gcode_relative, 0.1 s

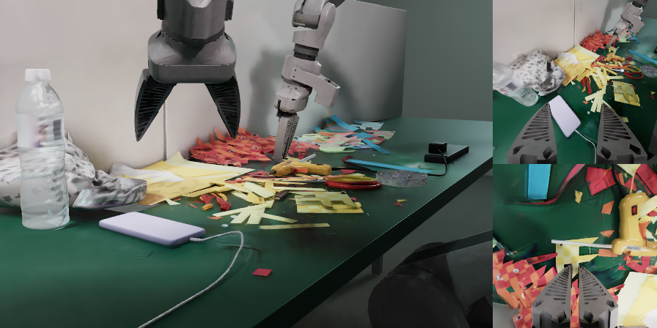R 638 -125 18, 24 3 -97, -17 99 -2, 16. L 464 433 147, 45 -46 -76, -71 -70 0, 119. Camera -28 1022 239, 55 -82 -18, -83 -55 0

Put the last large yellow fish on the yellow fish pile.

T1 G91 G1 X1.0 Y0.1 Z1.0 A0.2 B-0.8 C-1.0 S0.0
